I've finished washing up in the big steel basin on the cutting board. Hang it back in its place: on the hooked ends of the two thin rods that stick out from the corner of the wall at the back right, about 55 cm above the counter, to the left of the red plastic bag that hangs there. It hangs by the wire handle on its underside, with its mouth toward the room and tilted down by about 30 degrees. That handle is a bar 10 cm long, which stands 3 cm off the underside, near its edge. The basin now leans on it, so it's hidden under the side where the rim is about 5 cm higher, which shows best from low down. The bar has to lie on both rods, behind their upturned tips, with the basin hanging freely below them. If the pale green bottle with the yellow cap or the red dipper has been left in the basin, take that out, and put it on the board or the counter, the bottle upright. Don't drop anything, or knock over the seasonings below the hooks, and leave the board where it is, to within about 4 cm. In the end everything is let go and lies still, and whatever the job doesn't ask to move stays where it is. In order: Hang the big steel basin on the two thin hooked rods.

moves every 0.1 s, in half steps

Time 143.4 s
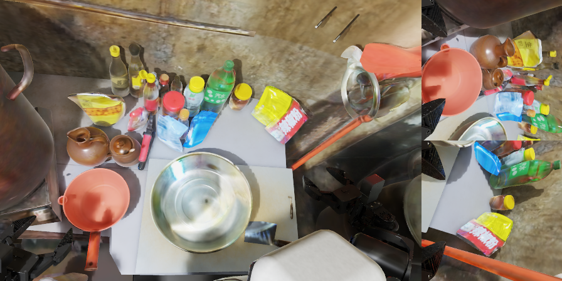C566 R624706315471558576594501535092e623696196 L435707272525560576595499470093e477686167

L523498510496514497460
L546498518494526497460
L578496531491546494465
L603496539487558492481e394470525
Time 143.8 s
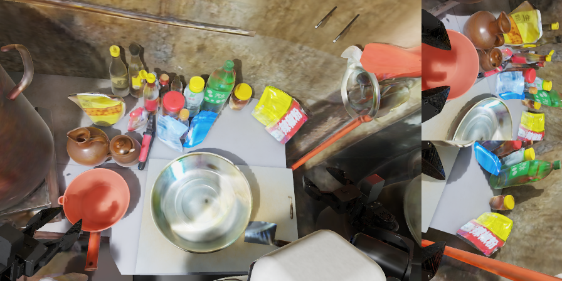C566 R624706315471558576594501535092e623696196 L447706277544562565586493449055e467684169

L608494544487562494495e383466545
L609498538487562496500
L610496536484554497500
L611496537482548499500
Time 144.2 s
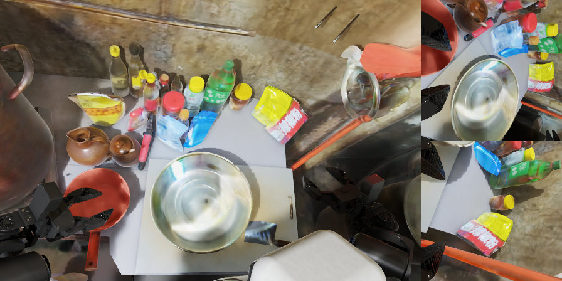C566 R624706315471558576594501535092e623696196 L469705285567565536559484421053e446678183

L614494531479540505500e414460605
L613494527478532509500e426456617
L602494519480522513500
L595494516480514513500
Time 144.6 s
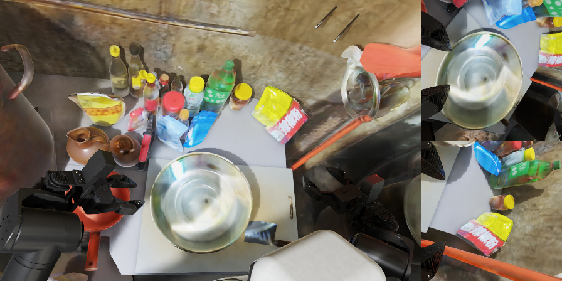C566 R624706315471558576594501535092e623696196 L490705289568572513545473415053e433672205

L577492511484508512500
L560492508488506510500
L544494505492504509500
L534496506495502507500
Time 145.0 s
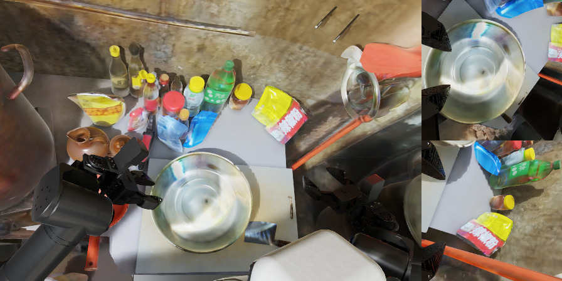C566 R624706315471558576594501535092e623696196 L501704291563578505545468417053e432669222

L530498503495500505500
L528498503495500505500
L517496507495498507500
L512494510495496507500e478434545
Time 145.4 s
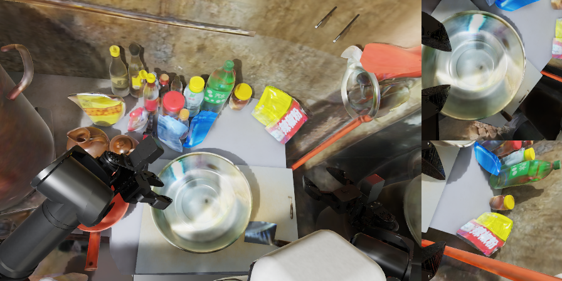C566 R624706315471558576594501535092e623696196 L507704290561579501546466418053e431662231

L512494510495496507500
L514496511495496507500
L521498506495498507500
L523500506494498509500
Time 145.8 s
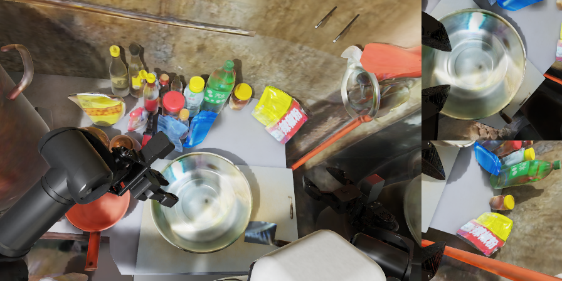C566 R624706315471558576594501535092e623696196 L511703291557582499549465420053e430654239

L526500504492498509500e510464548
L528500505492496509500
L530500503492496511500
L535502500492498511500
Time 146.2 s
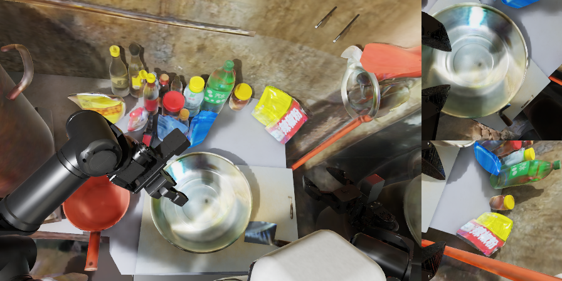C566 R624706315471558576594501535092e623696196 L516703291552585497553464423053e433650248

L540504501492496513500e520450552
L547506498491496515500e524444553
L554512491492496521500
L567516485492496525500
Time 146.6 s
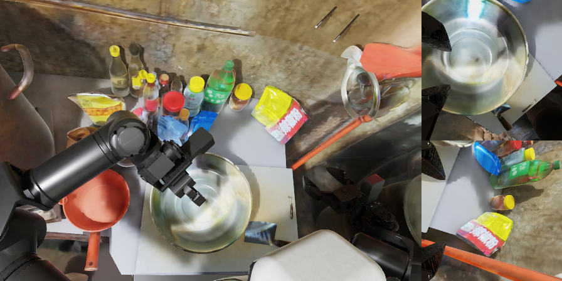C566 R624706315471558576594501535092e623696196 L526703291544590494560466427053e439641259

L582524473493496529500
L589530464496496534500
L590540446502500537500
L587544438508502538500
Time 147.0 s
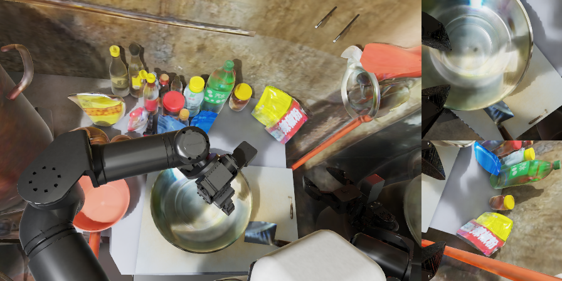C566 R624706315471558576594501535092e623696196 L546709283520598494571482432053e459634276

L581550426514504535500
L576552423517506533500
L563548423515508531500e638486533
L556542432514508527500e636478521
